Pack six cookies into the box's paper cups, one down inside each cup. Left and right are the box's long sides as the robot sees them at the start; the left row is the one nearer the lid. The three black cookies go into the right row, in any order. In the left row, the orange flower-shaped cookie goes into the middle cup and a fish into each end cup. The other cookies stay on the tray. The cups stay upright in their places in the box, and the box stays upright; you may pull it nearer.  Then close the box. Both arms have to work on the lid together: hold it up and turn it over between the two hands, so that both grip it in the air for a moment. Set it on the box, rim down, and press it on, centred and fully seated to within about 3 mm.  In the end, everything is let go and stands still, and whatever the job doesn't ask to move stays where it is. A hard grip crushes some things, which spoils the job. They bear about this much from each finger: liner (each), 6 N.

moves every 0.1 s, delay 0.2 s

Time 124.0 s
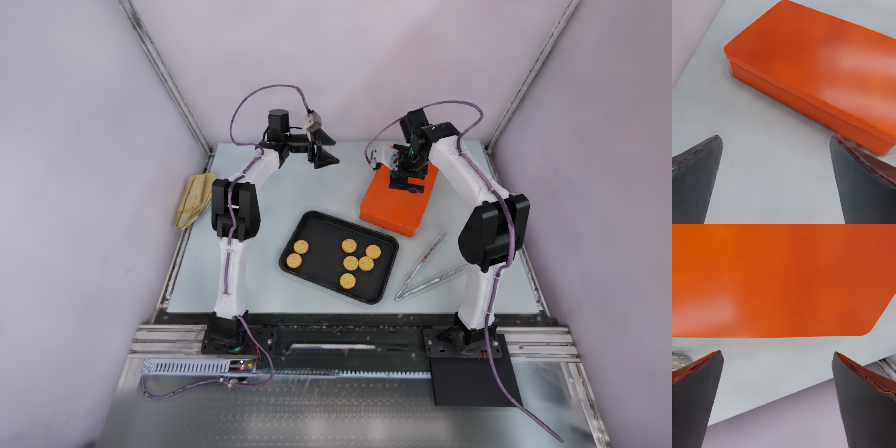C560 R556672391492593536516465592080 L497672420598514516516500401080

hold
hold
hold
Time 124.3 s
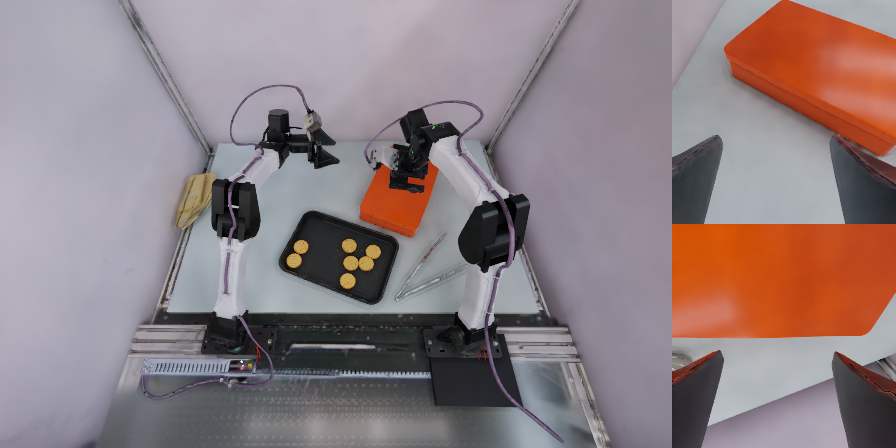C560 R556672391492593536516465592080 L497672420598514516516500401080

done
